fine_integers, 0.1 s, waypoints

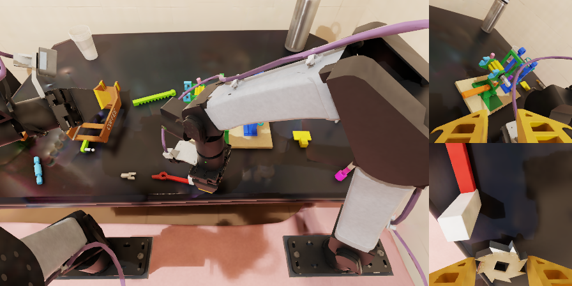R 175 13 28, -1 -2 -100, 94 -35 0, 37. L 245 222 234, 62 -76 -19, -57 -61 56, 18. Camera -81 11 547, 57 -1 -82, -1 -100 0
17531,1342,2787,25763,17804,-320,3706,24526,22233,23422,19066,-2721,11650,1810

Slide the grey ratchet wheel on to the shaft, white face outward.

17748,1653,4970,25886,17781,2,0,24433,22144,23481,19003,-2702,11699,1746
